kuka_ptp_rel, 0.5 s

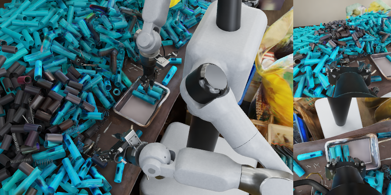R joints -135 -70 73 120 6 -15 -45, 283 -61 62, 0 -1 -100, 24 97 -1, 32. L joints 120 -71 -69 -137 -27 29 30, 296 316 156, 78 -23 -58, -28 -96 2, 88. Camera -105 830 1217, 26 -57 -78, -91 -41 0

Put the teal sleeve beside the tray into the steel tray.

R: PTP_REL {A1 -0.50, A2 23.59, A3 -2.61, A4 8.50, A5 13.72, A6 -24.16, A7 5.73}
R: GRIP(47.3)
